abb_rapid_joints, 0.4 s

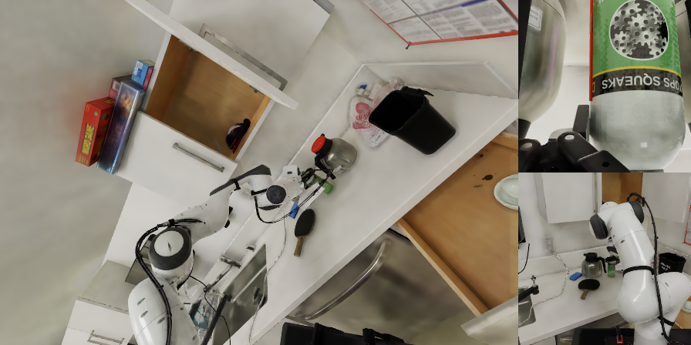R joints 30 43 -27 -98 125 153 -122, 785 95 141, 74 33 -59, -41 91 0, 76. Camera 139 -569 599, 61 75 -24, 23 -46 -86
MoveAbsJ [30.1,43.2,-27.1,-97.6,124.9,152.7,-121.5], vmax, fine, tool0;
g_MoveTo 76.0;

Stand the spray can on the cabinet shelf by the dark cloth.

MoveAbsJ [29.1,45.4,-26.7,-95.5,124.8,152.5,-121.1], vmax, fine, tool0;
g_MoveTo 23.6;
